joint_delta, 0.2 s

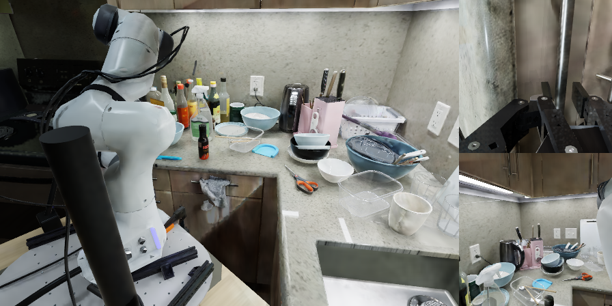R joints 39 47 37 -143 -143 108 71, 157 459 -76, 62 50 -60, -48 -36 -80, 29. Camera -192 -524 544, 64 61 -47, 69 -72 0

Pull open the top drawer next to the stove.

R500500500500501500498499
